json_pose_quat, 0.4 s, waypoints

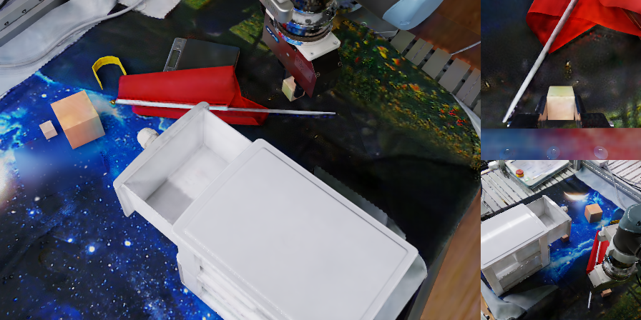R 250 76 25, 0 0 -100, -37 -93 0, 30. Camera 775 327 754, -41 -28 -87, -61 79 4
{"arm": {"position": [0.250, 0.076, 0.025], "rotation": [0.001, -0.982, 0.189, -0.001], "gripper": 0.030}}

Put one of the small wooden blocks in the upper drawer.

{"arm": {"position": [0.246, 0.072, 0.054], "rotation": [-0.001, -0.977, 0.211, 0.004], "gripper": 0.018}}
